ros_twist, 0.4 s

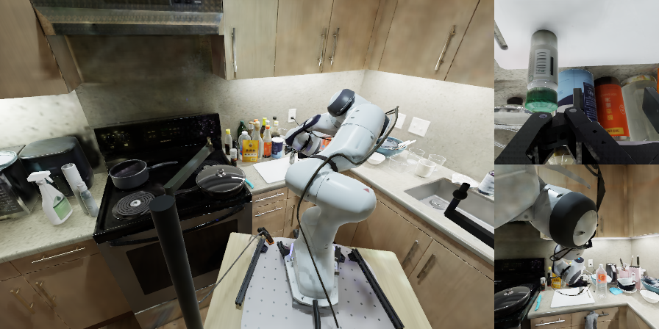R 763 47 145, 56 35 -75, -49 87 4, 56. Camera -523 156 811, 85 12 -52, 13 -99 0

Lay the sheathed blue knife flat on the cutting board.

twist: {linear: {x: -0.086, y: 0.079, z: 0.000}, angular: {x: 0.00, y: 0.04, z: 0.12}}
gripper: {position: 0.056}
